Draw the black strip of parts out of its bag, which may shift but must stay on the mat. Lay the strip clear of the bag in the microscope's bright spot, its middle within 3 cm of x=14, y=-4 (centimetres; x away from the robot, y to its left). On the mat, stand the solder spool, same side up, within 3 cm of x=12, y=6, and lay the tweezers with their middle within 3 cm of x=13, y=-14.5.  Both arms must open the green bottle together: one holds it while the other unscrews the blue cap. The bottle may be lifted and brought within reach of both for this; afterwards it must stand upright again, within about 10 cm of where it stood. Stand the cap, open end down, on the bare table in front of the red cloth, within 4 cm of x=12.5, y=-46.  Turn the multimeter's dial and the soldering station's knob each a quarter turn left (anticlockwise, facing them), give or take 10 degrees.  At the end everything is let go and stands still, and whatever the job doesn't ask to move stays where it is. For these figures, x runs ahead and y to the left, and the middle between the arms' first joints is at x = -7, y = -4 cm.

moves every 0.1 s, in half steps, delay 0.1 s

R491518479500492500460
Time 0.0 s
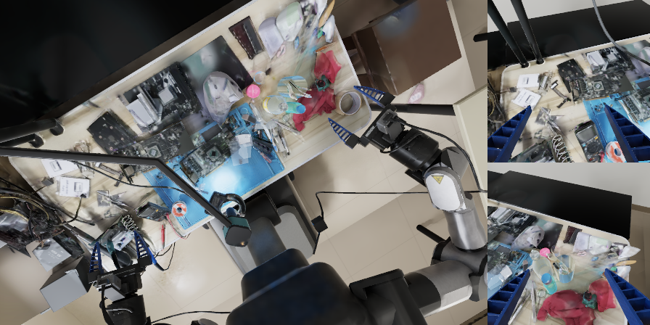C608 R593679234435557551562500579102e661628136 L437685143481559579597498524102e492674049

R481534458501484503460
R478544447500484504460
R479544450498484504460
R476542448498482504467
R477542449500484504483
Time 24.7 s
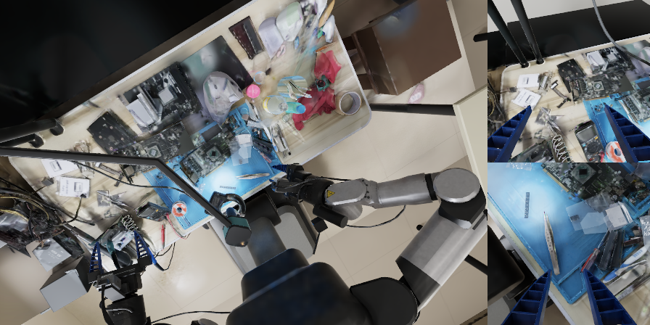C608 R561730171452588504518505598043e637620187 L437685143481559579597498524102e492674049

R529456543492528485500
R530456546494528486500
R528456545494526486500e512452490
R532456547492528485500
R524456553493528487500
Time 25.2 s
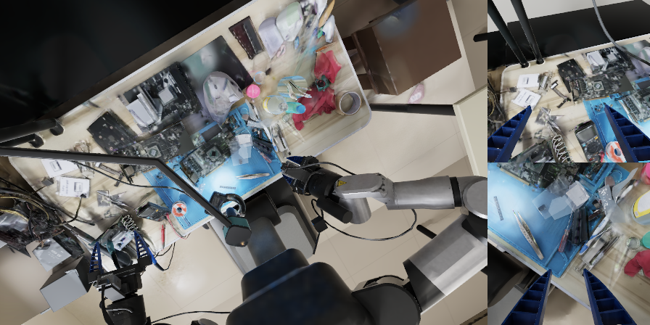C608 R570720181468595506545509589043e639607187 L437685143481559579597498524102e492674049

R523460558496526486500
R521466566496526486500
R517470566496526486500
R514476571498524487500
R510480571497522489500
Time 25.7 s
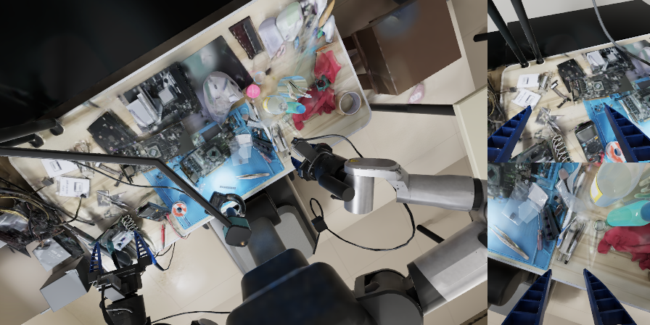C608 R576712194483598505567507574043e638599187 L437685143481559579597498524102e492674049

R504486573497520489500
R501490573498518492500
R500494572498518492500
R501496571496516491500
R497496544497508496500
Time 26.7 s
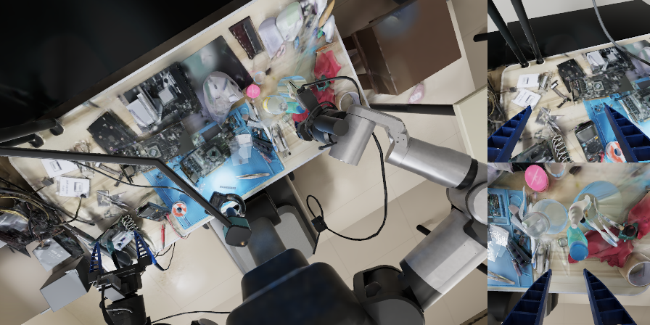C608 R578709221497600502584501555043e627602194 L437685143481559579597498524102e492674049

R500500521
R500500513
R502500510498504499500
R500500509
R499500511
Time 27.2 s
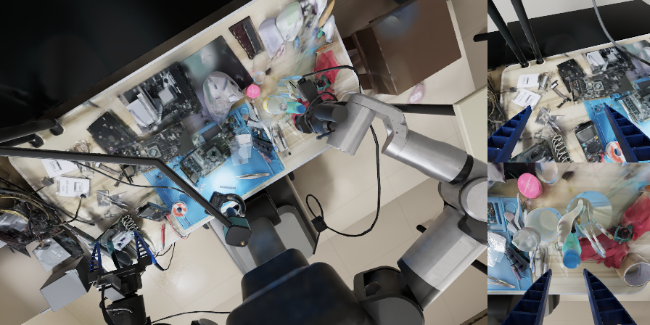C608 R578709225499600500586500551043e625605196 L437685143481559579597498524102e492674049

R499498511501502498500
R499498511
R499500511498502499500
R501500507
R498498504
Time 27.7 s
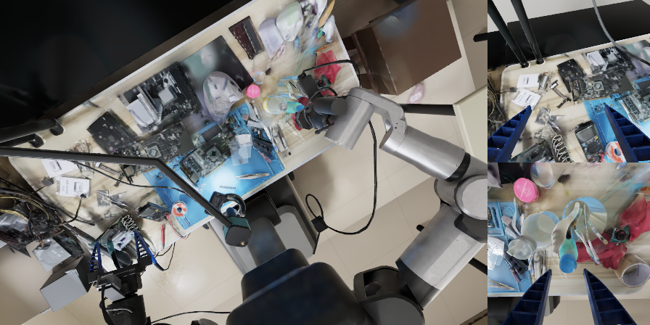C608 R578709228500600500587500550043e624605196 L437685143481559579597498524102e492674049

hold
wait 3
L504504505499504502500e497500501
L516518513494514508500e490500502
L532536524486528513500e478498502
L549552531481540519500e469496504
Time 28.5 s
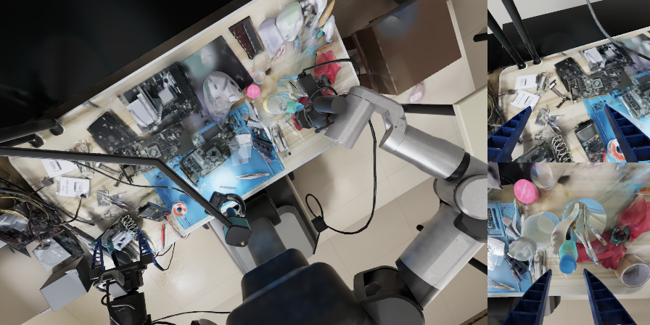C608 R578709228500600500587500550043e623605197 L439688145485561578599503517102e490674049

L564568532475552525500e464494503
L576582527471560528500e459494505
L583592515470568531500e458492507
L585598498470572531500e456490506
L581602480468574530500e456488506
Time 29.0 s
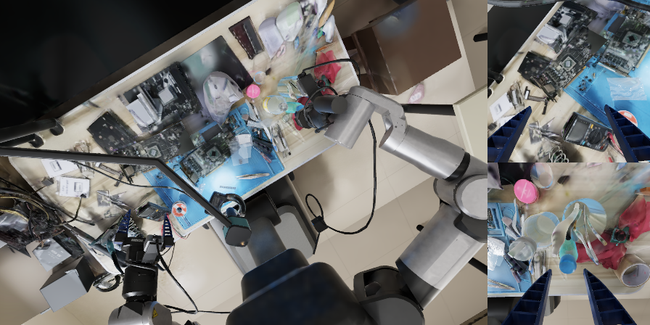C608 R578709228500600500587500550043e623605197 L457708151505577563588526461102e481672050

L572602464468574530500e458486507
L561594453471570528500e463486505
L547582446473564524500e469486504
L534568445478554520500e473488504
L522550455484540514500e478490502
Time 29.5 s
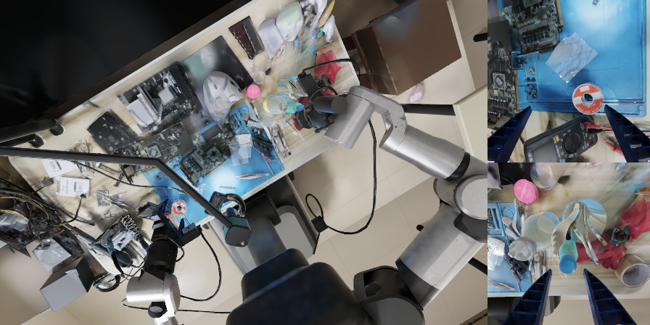C608 R578709228500600500587500550043e623605197 L473731140514593534539527412102e472669051

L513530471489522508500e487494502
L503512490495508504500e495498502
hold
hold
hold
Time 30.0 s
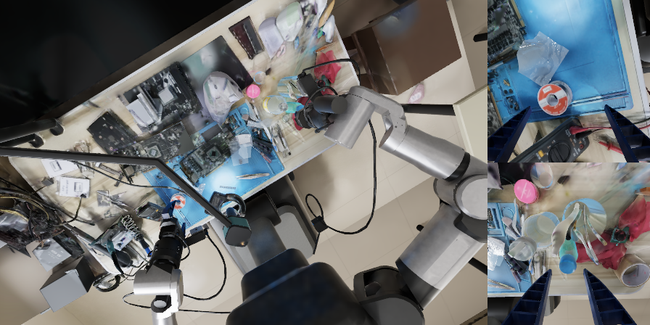C608 R578709228500600500587500550043e623605197 L475737135514596526524523406102e469667052

hold
L497502510493510501466
L496504520486520501466
L497500523490514502479e446488555
L498500521490512502500e443480551
L496504516485518503500
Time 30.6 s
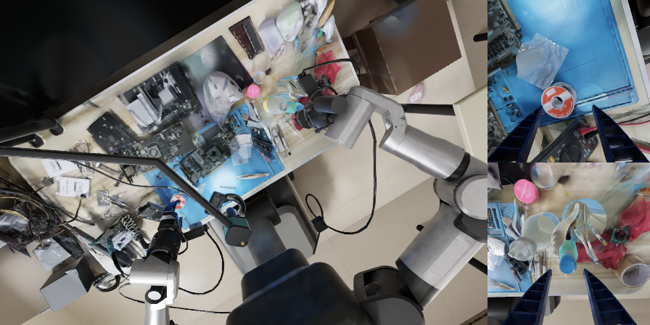C608 R578709228500600500587500550043e623605197 L474738138515597517515515402068e462667061

L497502523487516502500
L500504521491512500500e466482550
L501508514493512501500e465476545
L494508511492512502500
L500504509495506502500
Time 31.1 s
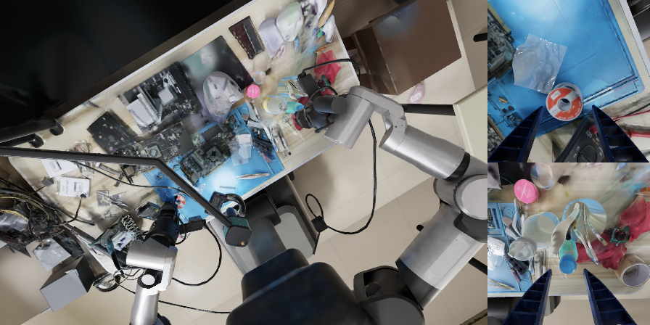C608 R578709228500600500587500550043e623605197 L473739141514599505502505400068e454663073

L503506506497502501500e481482519
L504510500e475476516
L498510499497504501500
L503510499
L504506502
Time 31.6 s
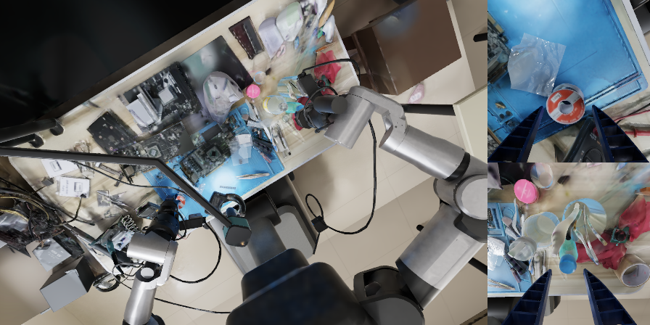C608 R578709228500600500587500550043e623605197 L473741142514599502499502400068e450660078

L504506502e478476515
L502508501498502499500e474472518
L498508499
L502508501
L504506500
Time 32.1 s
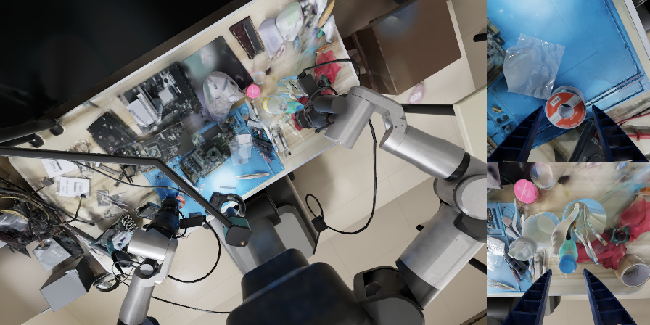C608 R578709228500600500587500550043e623605197 L474743142514599501498501400068e447657081

L504508500e486484513
L504510500498502499500e486480518
L498508499
L502508501
L504506500500502500500
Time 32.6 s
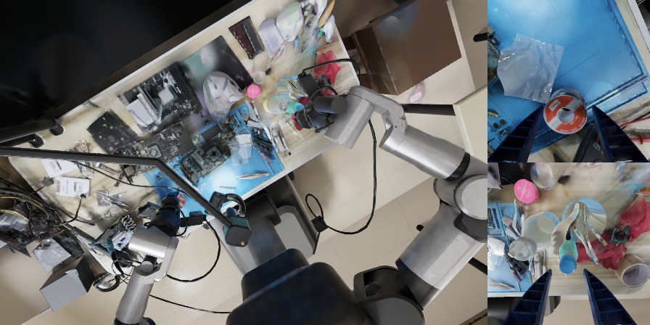C608 R578709228500600500587500550043e623605197 L474745142514599500497500400068e446655083

L504504500e495492509
L502500501e494492508
hold
hold
hold
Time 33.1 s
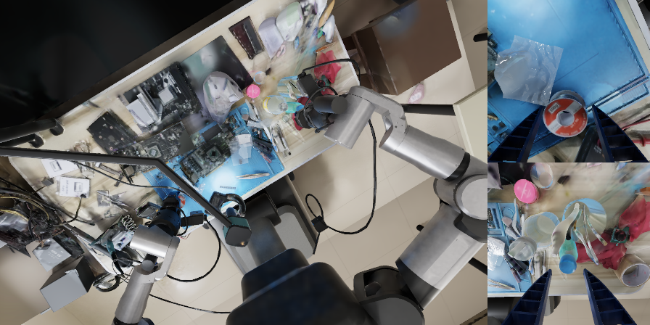C608 R578709228500600500587500550043e623605197 L474746142514599500496500400068e445654084

hold
hold
L503500499500500500476
L502502501500500500476
L500500500500500500487
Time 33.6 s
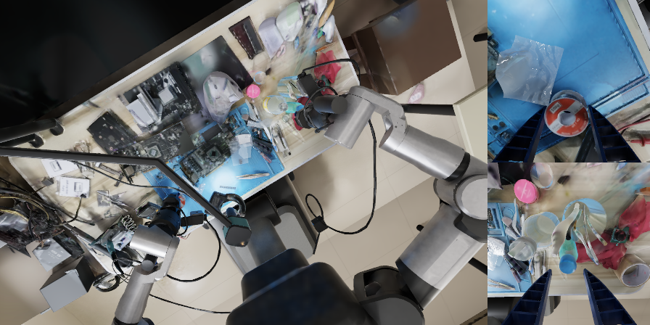C608 R578709228500600500587500550043e623605197 L474746142514599500496500400056e445654084

L500500500500500500489
L500500500500500500489
L500500500500500500489
L511486497500502500490
L523472492500504500490
L526478494500508500490
L525492495500510500490
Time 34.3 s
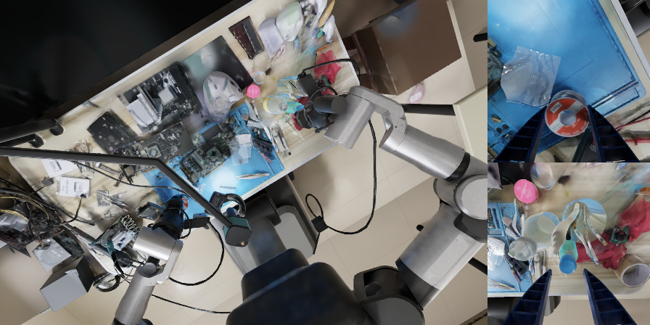C608 R578709228500600500587500550043e623605197 L477743141514599499495500400055e445653084

L520498497500508500490e492486514
L521498495502508501490e490484515
L522498493502510501490
L521500495500508500490
L520500497500508500490
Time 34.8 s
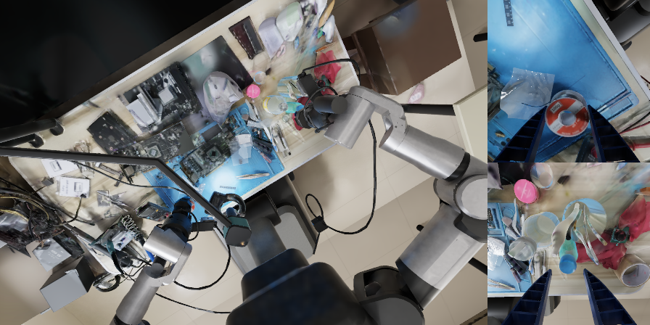C608 R578709228500600500587500550043e623605197 L483743139514599498487500401055e444652086

L525498495502510501490
L522498496500508500490e496490516
L522500496500508500490e494488520
L518500496502510501490
L521500495500508500490
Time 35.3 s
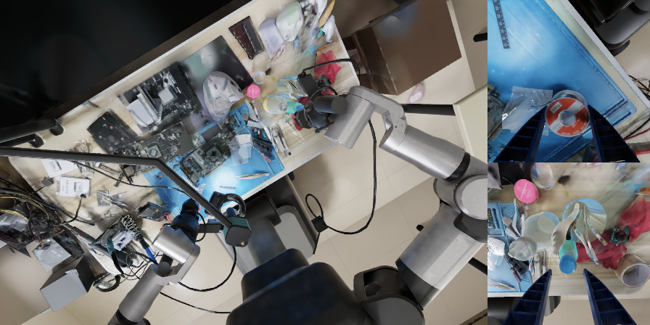C608 R578709228500600500587500550043e623605197 L489743137514599497479499402055e444652089

L520498497500506500490
L519498499502506501490
L518500496503506499490e497492514
L514500499501506498490e496488516
L508498498
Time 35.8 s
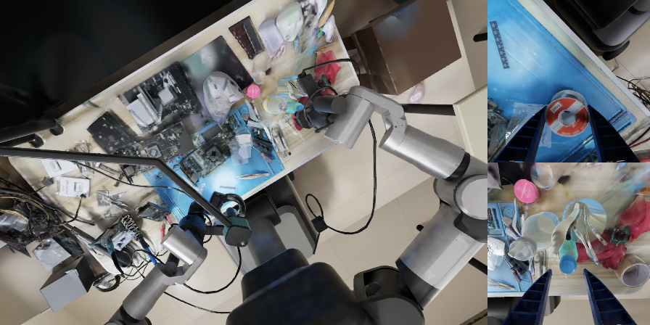C608 R578709228500600500587500550043e623605197 L494743136514599496474500404055e445652091

L510500498500504500490
L513500498
L512500499500504500490
L507500499e499492515
L506500501e496490516
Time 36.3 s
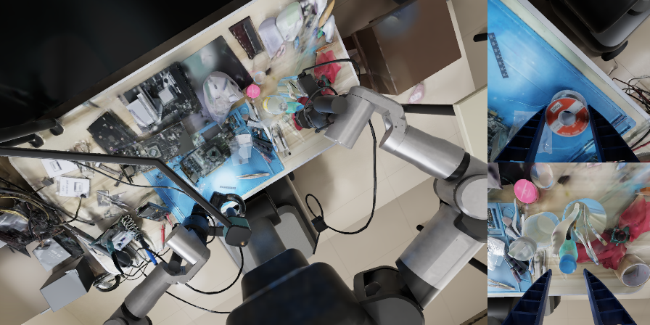C608 R578709228500600500587500550043e623605197 L496744135514599495471500404055e445652093

L504500500502504501490
L509502500
L511502501
L510502498
L508504498
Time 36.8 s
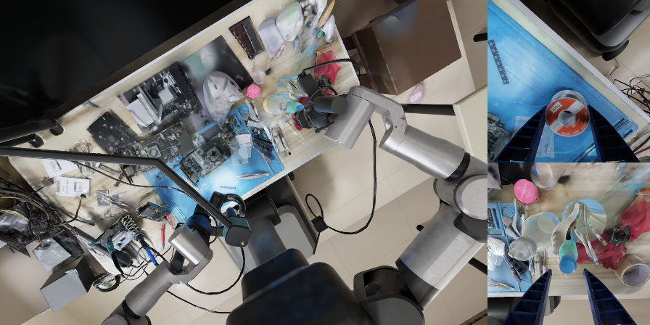C608 R578709228500600500587500550043e623605197 L498744135514599496469500405055e445651095

L508506498e501496512
L507506499e501496514
L504504500
L504504500
hold
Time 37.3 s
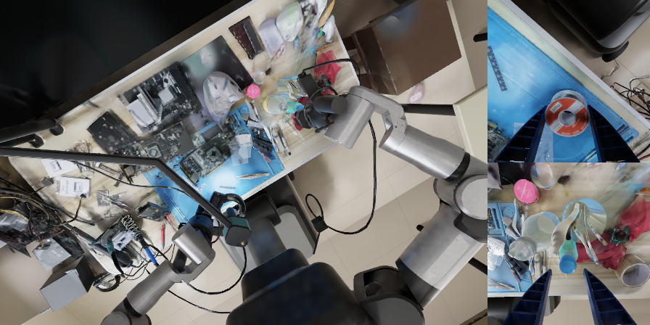C608 R578709228500600500587500550043e623605197 L500746134514599496469500405055e446651096

hold
hold
hold
L500502500500500500514
L500500500500500500513
L504472497497498496509
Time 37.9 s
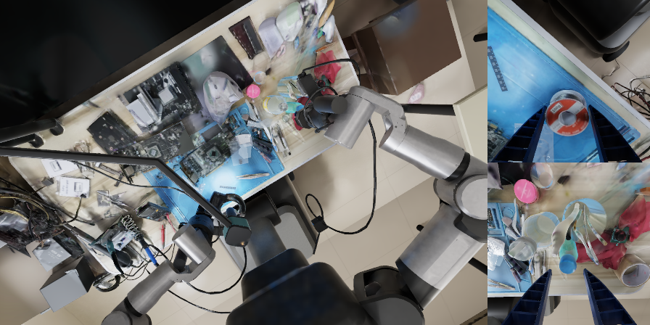C608 R578709228500600500587500550043e623605197 L500746134514599496469500405062e445651096

L506446494497496494500
L516442491497488485500
L531450480495480475500
L519474485497486485500
L502492496
